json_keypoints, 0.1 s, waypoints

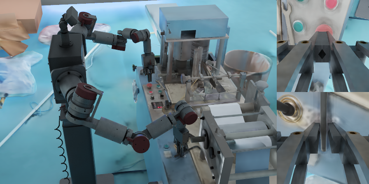R 511 -344 12, 9 11 -99, 39 -92 -6, 14. L 450 321 71, 8 0 -100, -98 -20 -8, 0. Camera 115 -1553 1267, 11 82 -56, 99 -14 0
{"right": {"points": [500.2, -356.8, 130.9, 504.8, -328.1, 13.2, 518.1, -359.7, 11.0]}, "left": {"points": [440.3, 321.1, 190.8, 439.8, 319.2, 70.4, 459.4, 323.1, 71.9]}}

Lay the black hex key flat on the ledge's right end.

{"right": {"points": [500.4, -357.0, 131.6, 507.8, -335.0, 13.4, 515.5, -353.4, 12.2]}, "left": {"points": [440.6, 321.0, 190.6, 440.0, 318.9, 70.2, 459.5, 323.0, 71.7]}}
